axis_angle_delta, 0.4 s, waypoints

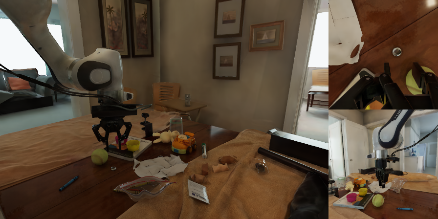R 506 169 89, -2 0 -100, -91 42 2, 39. Camera 207 -453 415, 64 72 -26, 75 -66 -1

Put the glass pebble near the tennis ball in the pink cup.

position: -0.8 -0.2 -5.2; rotation: 0.00 -0.19 0.98 7.1; gripper: 4.0
